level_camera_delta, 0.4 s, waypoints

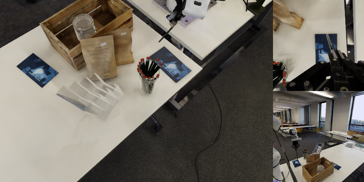R 139 581 580, -19 95 24, 77 0 63, 6. Camera 827, 0 89 46, 100 -1 0

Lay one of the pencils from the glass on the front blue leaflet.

R506565500503495503494
